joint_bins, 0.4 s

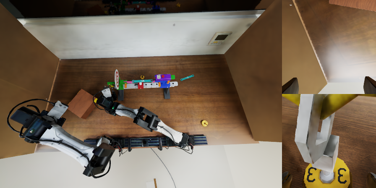R joints 64 150 113 0 41 28, 382 285 57, 86 25 -45, 28 -96 -2, 71. L joints 60 69 81 -69 0 86, 140 496 292, 26 47 -84, -35 -77 -54, 62. Camera 40 22 909, 35 0 -94, -3 -100 -1

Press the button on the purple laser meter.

130 81 46 178 117 91 198 128 128 128 128 128 128 173
